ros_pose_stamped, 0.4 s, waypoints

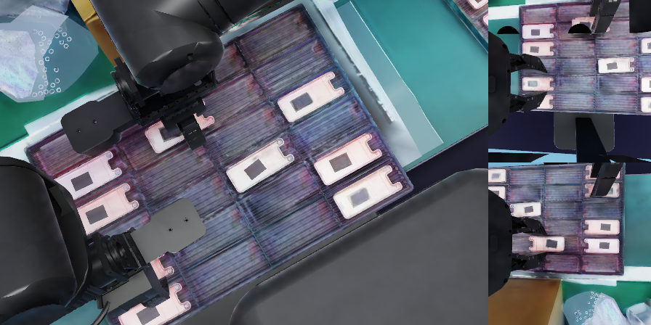R 352 26 43, 0 1 -100, 100 0 0, 43. L 190 174 45, 1 0 -100, -100 1 -1, 50. Camera 154 35 755, 14 -8 -99, -49 -87 0
right_pose: {position: {x: 0.3515, y: 0.0264, z: 0.0426}, orientation: {x: -0.706, y: -0.709, z: -0.001, w: 0.003}}
right_gripper: {position: 0.0428}
left_pose: {position: {x: 0.1897, y: 0.1738, z: 0.0447}, orientation: {x: -0.705, y: 0.709, z: -0.003, w: 0.001}}
left_gripper: {position: 0.0504}

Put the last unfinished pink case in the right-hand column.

right_pose: {position: {x: 0.3534, y: -0.1283, z: 0.0512}, orientation: {x: -0.708, y: -0.706, z: -0.001, w: -0.001}}
right_gripper: {position: 0.0332}
left_pose: {position: {x: 0.2284, y: 0.0203, z: 0.0492}, orientation: {x: -0.718, y: 0.696, z: -0.002, w: 0.002}}
left_gripper: {position: 0.0491}
